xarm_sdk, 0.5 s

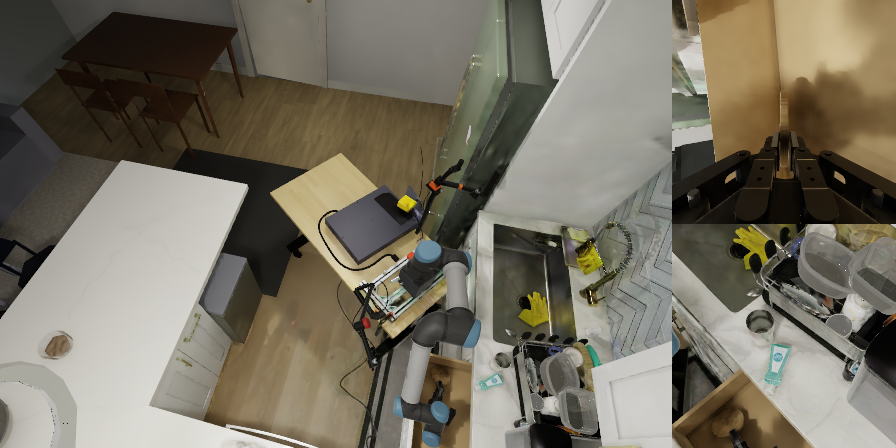R 463 -290 -149, -41 78 -47, 22 -42 -88, 9. Camera 380 -864 1732, -43 34 -84, 61 79 0
arm.set_servo_cartesian([462.6, -289.5, -149.4, -118.3, 0.1, 28.0])
arm.set_gripper_position(88)

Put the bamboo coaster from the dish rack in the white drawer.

arm.set_servo_cartesian([459.8, -289.5, -152.4, -118.0, 0.1, 27.9])
arm.set_gripper_position(25)
